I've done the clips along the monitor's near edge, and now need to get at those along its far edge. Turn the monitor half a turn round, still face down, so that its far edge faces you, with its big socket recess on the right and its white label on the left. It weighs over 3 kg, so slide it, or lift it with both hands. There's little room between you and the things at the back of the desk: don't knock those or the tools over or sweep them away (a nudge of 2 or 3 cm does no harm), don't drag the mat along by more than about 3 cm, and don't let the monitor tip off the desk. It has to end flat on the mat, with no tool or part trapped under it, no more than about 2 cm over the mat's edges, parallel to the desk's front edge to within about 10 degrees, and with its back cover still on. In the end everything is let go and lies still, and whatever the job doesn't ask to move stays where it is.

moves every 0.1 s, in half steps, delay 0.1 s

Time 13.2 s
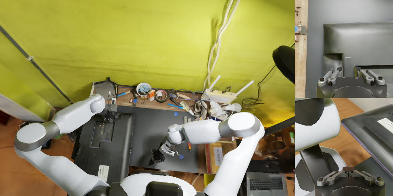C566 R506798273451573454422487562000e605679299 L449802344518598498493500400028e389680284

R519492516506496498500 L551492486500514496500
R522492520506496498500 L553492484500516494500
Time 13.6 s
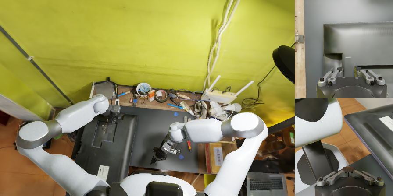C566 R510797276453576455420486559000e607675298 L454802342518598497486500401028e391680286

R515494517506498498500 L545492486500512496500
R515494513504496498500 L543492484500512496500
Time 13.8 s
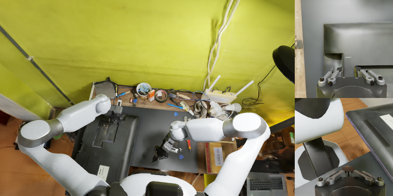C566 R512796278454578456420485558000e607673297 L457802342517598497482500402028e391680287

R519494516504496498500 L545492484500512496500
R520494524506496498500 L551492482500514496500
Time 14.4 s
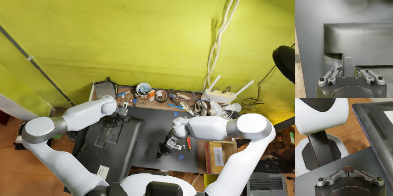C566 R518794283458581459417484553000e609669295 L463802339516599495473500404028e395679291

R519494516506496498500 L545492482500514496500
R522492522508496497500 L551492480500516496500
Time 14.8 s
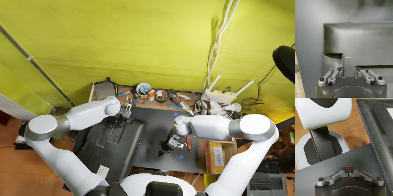C566 R522792286461583460415484549000e610666293 L468802337515599494467499406028e397678294

R515494517506498498500 L541492483500510496500
R515494517506498498500e511498491 L541492483500512496500
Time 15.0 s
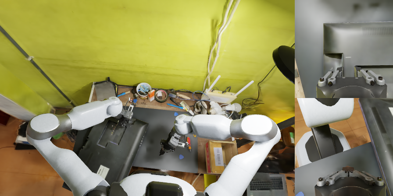C566 R523791288462584462414483548000e611665292 L470802336515599494464499407028e398678295

R519494516506496498500e511498491 L543492481500512496500
R518492521506496498500 L548492478500514496500
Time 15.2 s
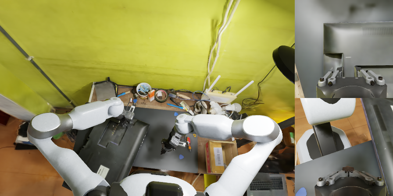C566 R525791289464585463413483547000e612665291 L472802335514599493462499408028e399678296

R520490522506496498500 L548492478500514496500
R522492524506496498500 L548492478500514496500
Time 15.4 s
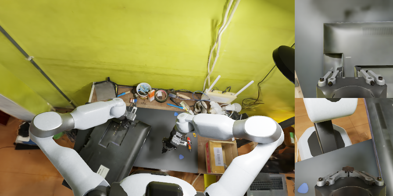C566 R527790291465586464412483545000e613664290 L475802334514599493458499409028e401678297

R515494517504498498500 L541492481500512496500
R513494517506498498500 L541492481500512496500
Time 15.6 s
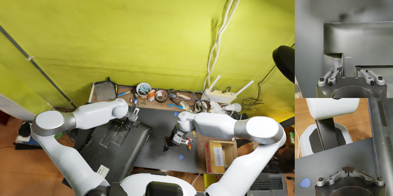C566 R529789293466587465411483543000e613663289 L477802332514599492455499411028e402678298

R518494519506496498500 L543492481500512496500
R522492520506496498500 L546492476500514496500
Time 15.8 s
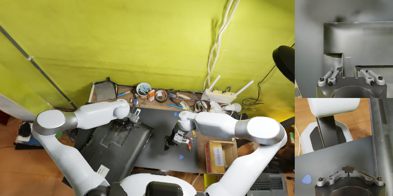C566 R531789294468588466411483542000e613662289 L479802332513599492453499412028e404678299

R522492522508496497500 L548492476498516496500
R522492522508496497500 L546492476498514496500
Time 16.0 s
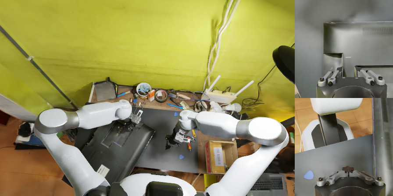C566 R533788297469589468410483540000e614661288 L481802330512599491449499414028e405677301

R515494515 L539492481500510494500
R515494515504498498500 L539492481500512494500
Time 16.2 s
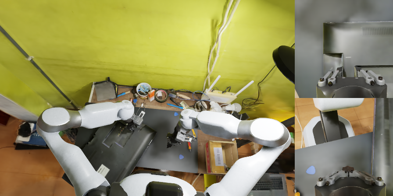C566 R535787298470590469409483538000e615660287 L483802329512599491447499415028e407677302

R520492518506496498500 L542492479500514496500
R520492522506496498500 L546490476500514496500
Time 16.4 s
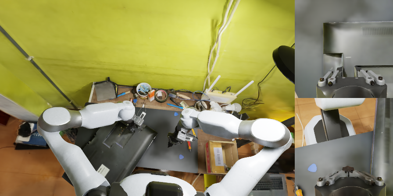C566 R536786300471591470408483536000e615659286 L485802328512599491444499417028e408677303

R520494520506496498500 L546490476500514494500
R518494519506496498500e511502491 L543492481500512496500
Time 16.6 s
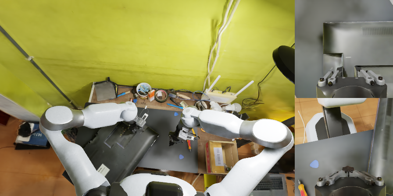C566 R538786301472592471408483535000e616659285 L488802326511599490441498419028e410677304

R517492517506498498500e513502491 L539492483500512496500
R507496511 L533490487500508494500
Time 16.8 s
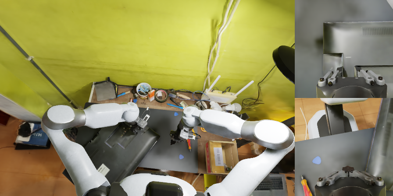C566 R540785303474593473407484533000e617658284 L489802325510599490439498421028e411677305

R507496509502498500500 L531490487500508494500
R509496511502498498500 L531490487500508496500
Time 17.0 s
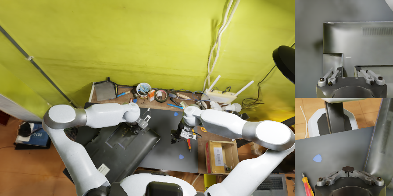C566 R541785303474593473407483533000e617658284 L490802325511599489438498421028e412677306

R511494515504498498500 L533490487500508496500
R509496513 L533490487500508494500
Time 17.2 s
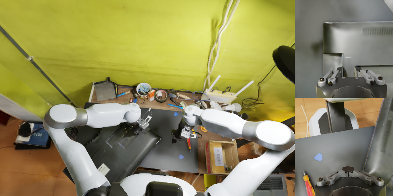C566 R542784305475593474407484532000e617658283 L491802324510599489437498422028e413677306

R509496511504498500500 L529490490500506494500
R511496511 L529490490502506494500
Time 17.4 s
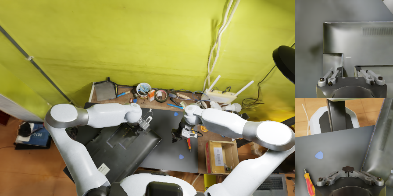C566 R543784306476594475406484531000e618658283 L492802324510599489436498423028e413677306

R509496507502500500500 L531490489502506494500
R507498507502500498500 L529490490500506496500
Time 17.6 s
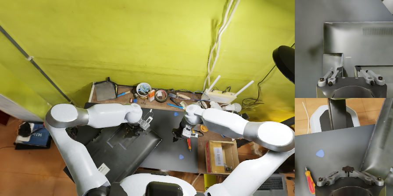C566 R544784306476594475406484530000e618657282 L493802323510599489435498424028e414677307

R504498506 L526490494500506496500
R504498506e508508497 L520490498500504494522
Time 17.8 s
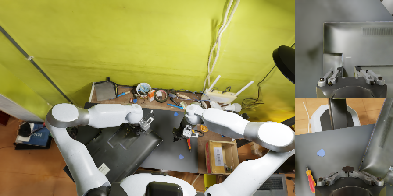C566 R544783307476594475406484530000e618658282 L493802322510599488435498424028e414677307

R504498506502498500500e510510495 L514492501502502494522
R502500506 L506494500500502496516
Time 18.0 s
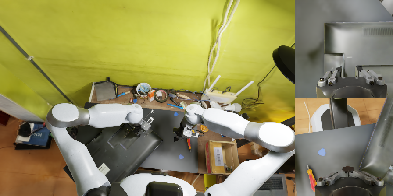C566 R545783307477594476406484529000e619658282 L495801324512599490434500425046e414677307

R502500504 L498498494
R504500506502500500500 L496498496
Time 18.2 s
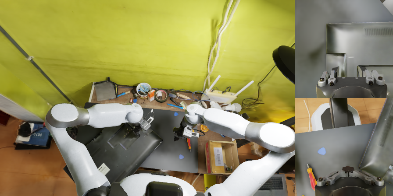C566 R545783308477594476406484529000e619658281 L494801323512599489434500425049e414677307

R504500506 L492498499
R502498506502500498500 L490498503
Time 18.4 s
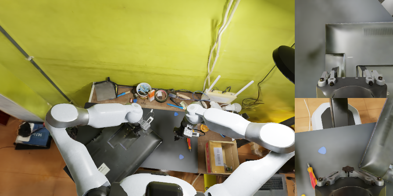C566 R546783308477594476406484529000e620658281 L494801323512599488434499425049e413677306

R504498506 L490500503
R502498504 L492500505
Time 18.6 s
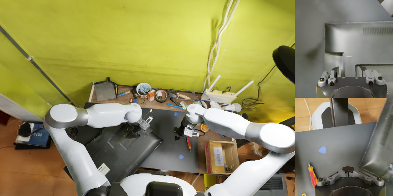C566 R546783308478595477405485529000e619658281 L493801323512598488434499425049e413677306

L496498504
Re508506497 L498498504
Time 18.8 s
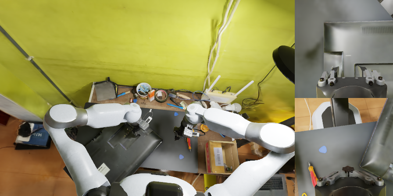C566 R546783308478595477405485529000e620658281 L493801323512598488434499425049e413677306

Re508506497
hold
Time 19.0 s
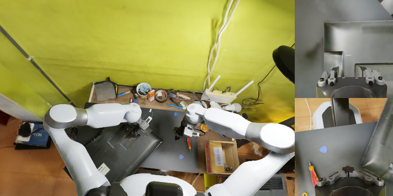C566 R546783309478595477405485529000e620658281 L493801323512598488434499425049e413677306

hold
hold
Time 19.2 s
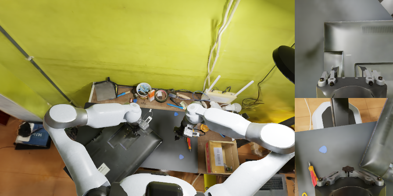C566 R546783309478595477405485529000e620659281 L493801323512599488433499425049e412676305

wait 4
R498500502 L498484500500494498500
R496500502 L496470500500490496500
R492500503 L489452493497484492500
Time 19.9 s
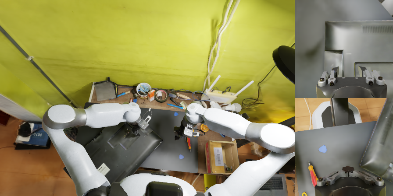C566 R546783309478595477405485529000e620659281 L492798324514598489436500423049e410675304

R488502503 L481442487495480490500
R484502505 L455452464495472488500
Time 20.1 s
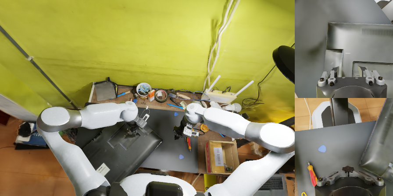C566 R545783310478595477405485529000e619659282 L489792323518598488443501418049e403674298

R482502505 L433466439495468486500
R479502508 L421482418491460483460
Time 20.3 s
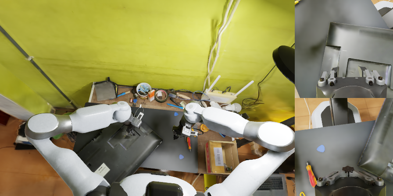C566 R543783310478595477405485529000e618659283 L482789318524596489453502412049e393676287

R477504508 L423488418492456481460
R473504510e487512517 L425492418492454479462
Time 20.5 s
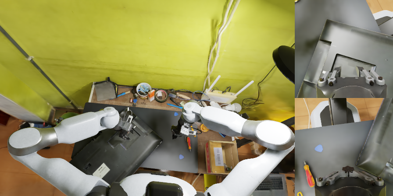C566 R541783311478595477405485529000e616660285 L473787311532594492468502405019e381681269

R471504512e486514519 L429492417490454479481
R467504513 L433494415490454479495
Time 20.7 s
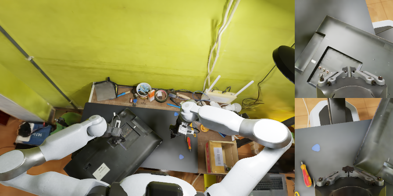C566 R539784312478595477405485529000e615661287 L465787302540592494485501401000e374690246

R467504513 L437494415492454479500
R465506515 L449494412492452479500
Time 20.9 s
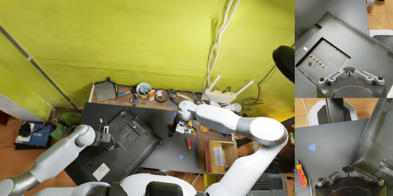C566 R535784314478595477405485529000e612661289 L458787293547588499501498400000e375702221

R461506517 L454498407492452479500
R457506518 L466502398492454479500
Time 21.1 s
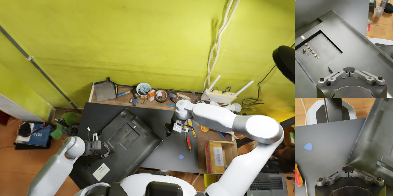C566 R532785315478595477405485529000e609662292 L453786284554584505518494402000e383708196

R455506518 L473506394492452481500
R451508520 L489508391490452481500
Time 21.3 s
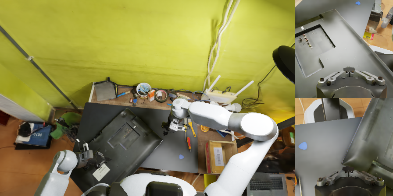C566 R527786317478595477405485529000e605663295 L450787273558580513534490407000e396708176

R450508522 L499510390490452481500
R450508522 L507510389490454481500
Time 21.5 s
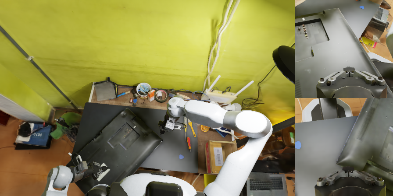C566 R522787319478595477405485529000e601664297 L450788262561577521549485414000e412703161

R450508522 L511512387488452481500
R450510522e470532525 L509514389488452481500
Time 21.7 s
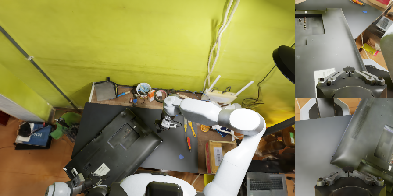C566 R517787322478595477405485529000e597666300 L451789251562573529561478424000e429695152

R450510522e472538524 L509516389490452479500e612396473
R447512520 L507522389490450479500e582398491
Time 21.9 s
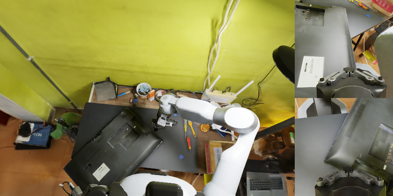C566 R513789324478595477405485529000e594669302 L452790241562569538571472435000e441686148

R447514520 L506530381486452479500
R457516518 L506538401489458483500
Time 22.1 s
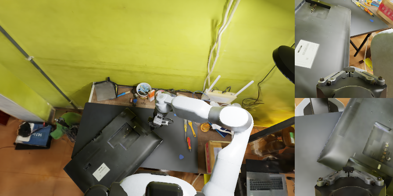C566 R507790326478595477405485529000e590672305 L453793230560566546578464449000e449679148

R463516517e481542516 L506544419491464487500e506472504
R477520510e497546510 L504550454493474489500e472492504
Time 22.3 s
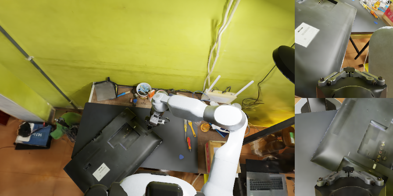C566 R504792328478595477405485528000e588675306 L454797223556564552583460461000e451676148

R484524503 L502556474493482491500
R494520500 L502544496498492494500
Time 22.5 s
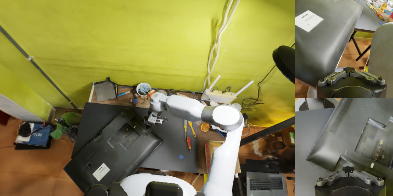C566 R503794328478595477405485529000e587679307 L454802219555564554584456467000e449677148

R496516500 L500534500e448508506
R498510498e508522501 L498518502e450494508
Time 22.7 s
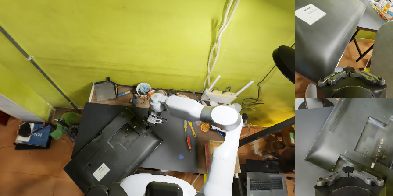C566 R502795329478595477406485529000e587680307 L453806220554563555584456469000e446679148

R500504498e510518499 L504504494
hold
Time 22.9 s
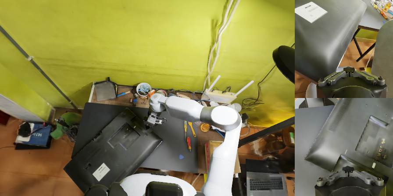C566 R502796328478595477405485529000e588682307 L454807220555563555583455468000e443679149

hold
hold
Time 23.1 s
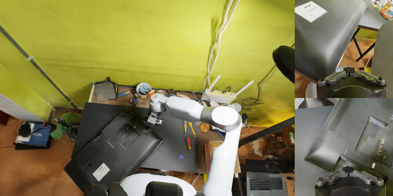C566 R502796328478595477405485529000e588682307 L454807219555563555583455468000e443679149

hold
R502514498 L500512504
R504530498 L501526510
R507540491 L491530517e443514513
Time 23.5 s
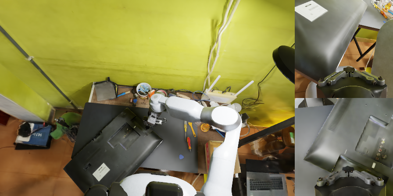C566 R503799328478595477405484529000e588684307 L454809220555563555583455469000e440680149

R511542487e516542499 L484526519e427508518
R516530481e528538494 L481512516
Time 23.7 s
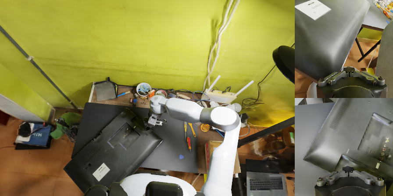C566 R504803328478595478405485528000e589687307 L452812222555563555584455468000e435682150

R520520474 L479504518
R520506476 L466500525
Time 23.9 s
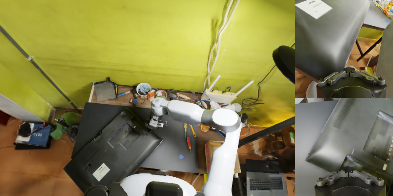C566 R506805326478595477405485529000e592690307 L452812222557563553582453468000e432682151

R520502474 L454498532504496506500e463496513
R524500472498498500500 L443498541505496508500e461496515
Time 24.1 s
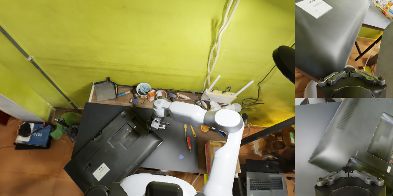C566 R508805323478595477406485529000e594689306 L449812224557563553582453468000e428682152

R526500472e533508487 L443496541504496506500
R526500472e531508487 L445494541504496506500
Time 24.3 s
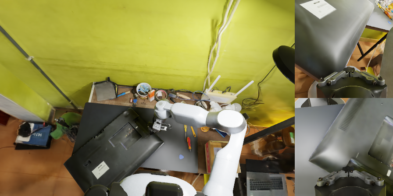C566 R511805322477595477405484529000e597690304 L446811226557563553582453468000e425681154

R523502466496498498500 L445498541504496506500
R525504464494496498500 L447498542504496506500
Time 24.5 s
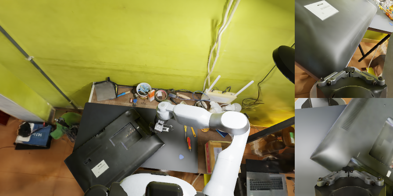C566 R512805320477595477406484529000e600690303 L443811228556563553582453468000e424682154

R527504464494496498500 L447498544506496505500
R525506466496498498500 L450498548506496505500
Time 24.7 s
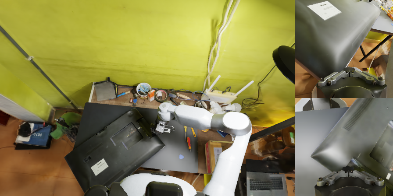C566 R514804318476594476406483529000e602690302 L439811230556563553583454468000e422683155

R525506466496498496500 L452496550506496505500e498522498
R525506468496498496500 L454496554507496507500e502526498
